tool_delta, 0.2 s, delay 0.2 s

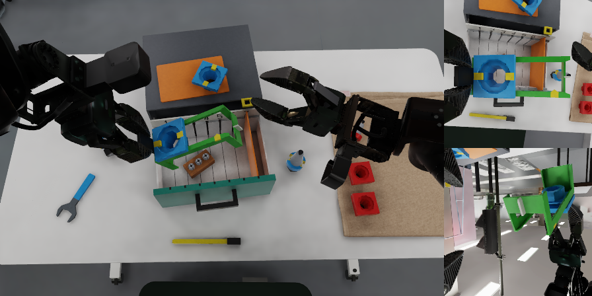R 49 548 356, -93 -12 34, 12 -99 -2, 84. L -141 561 248, 37 93 6, 17 0 -98, 26. Camera 850, -1 92 39, 100 1 0

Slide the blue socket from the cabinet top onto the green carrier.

R485484518508491534501 L500500500500500500474
